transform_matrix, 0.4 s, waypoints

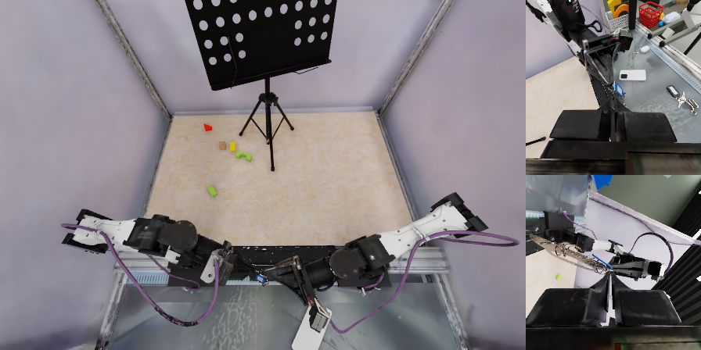R -72 23 272, -30 94 -19, -35 7 93, 3. L -59 73 277, -35 -90 -27, -90 40 -17, 2. Camera -111 19 860, 48 3 -87, 0 -100 -4
right matrix: -0.887 -0.354 -0.296 -0.072 -0.342 0.075 0.937 0.023 -0.309 0.932 -0.188 0.272; gripper: 0.003
left matrix: -0.265 -0.899 -0.350 -0.059 -0.180 0.403 -0.897 0.073 0.947 -0.174 -0.269 0.277; gripper: 0.002

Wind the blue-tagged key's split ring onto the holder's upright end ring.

right matrix: -0.950 -0.282 -0.132 -0.053 -0.137 -0.001 0.991 0.014 -0.279 0.959 -0.038 0.301; gripper: 0.000
left matrix: -0.276 -0.920 -0.278 -0.042 0.006 0.287 -0.958 0.063 0.961 -0.266 -0.073 0.305; gripper: 0.000
